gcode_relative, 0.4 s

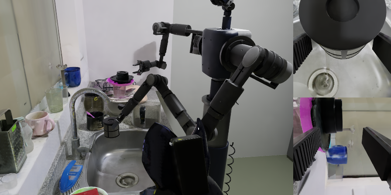R 460 -512 438, 61 79 5, -4 -4 100, 51. L 593 85 273, 54 -24 -80, -42 -91 -1, 71. Camera 545 1217 839, -10 -93 -34, -99 10 0

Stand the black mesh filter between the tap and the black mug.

T1 G91 G1 X0.0 Y0.0 Z0.0 A0.0 B0.0 C0.0 S52.2
T2 G91 G1 X58.2 Y-20.3 Z-17.7 A0.8 B0.1 C-0.6 S52.4
